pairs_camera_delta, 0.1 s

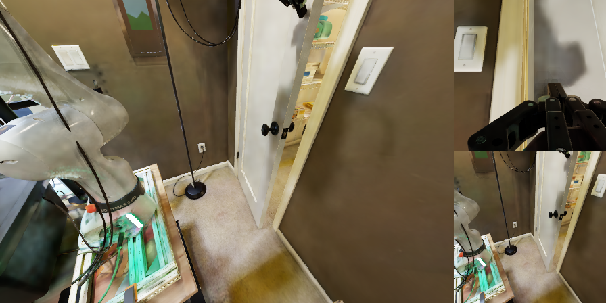R 221 -416 427, 68 37 64, -42 -52 75, 0. Camera 1222, -1 -81 -59

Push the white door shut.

position x=+38 y=-16 z=+24 rotation rx=-0.6 ry=-8.6 rz=-2.3
